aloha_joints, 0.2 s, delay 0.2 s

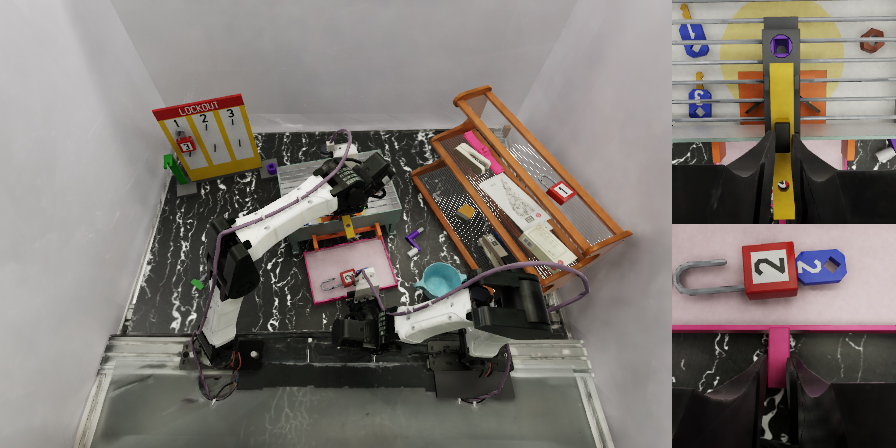R joints 87 90 35 -12 54 63, 130 -39 24, 82 19 -54, 23 -97 0, 16. L joints -53 115 115 -69 -37 -58, 327 0 195, 65 14 -75, 21 -98 0, 12. Camera -192 2 962, 51 2 -86, 1 -100 -2
[-0.921, 2.004, 1.999, -1.202, -0.643, -1.006, 0.13, 1.524, 1.571, 0.609, -0.217, 0.941, 1.100, 0.18]

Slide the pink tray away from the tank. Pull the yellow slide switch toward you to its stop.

[-0.919, 1.991, 1.983, -1.201, -0.615, -0.995, 0.00, 1.605, 1.577, 0.622, -0.332, 1.011, 1.252, 0.00]
